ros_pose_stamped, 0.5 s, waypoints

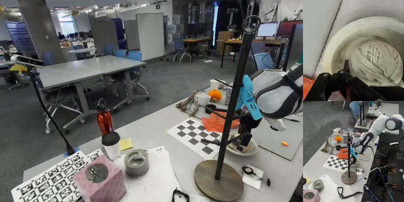R 613 -154 33, 11 11 -99, -40 91 6, 77. Camera 445 470 541, 71 -56 -44, -64 -76 -7
pose: {position: {x: 0.6127, y: -0.1541, z: 0.0328}, orientation: {x: -0.203, y: 0.976, z: 0.044, w: 0.064}}
gripper: {position: 0.0771}

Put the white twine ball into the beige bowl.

pose: {position: {x: 0.6159, y: -0.1539, z: 0.0298}, orientation: {x: -0.203, y: 0.976, z: 0.040, w: 0.063}}
gripper: {position: 0.0373}
